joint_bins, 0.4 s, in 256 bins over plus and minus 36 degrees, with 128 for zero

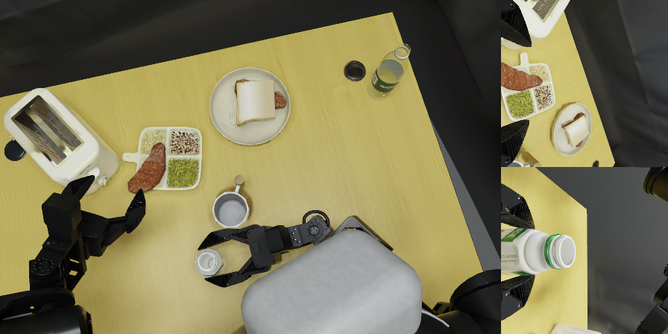R joints 18 -13 31 -120 16 12 60, 201 149 144, -1 95 -31, 100 1 0, 59. L joints 18 29 31 -154 27 77 -33, 392 266 257, 70 -41 -58, -50 -87 0, 92. Camera 158 59 1127, 22 -6 -97, -25 -97 0

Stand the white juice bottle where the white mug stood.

120 117 136 136 115 124 113 221 128 128 128 128 128 128 128 255
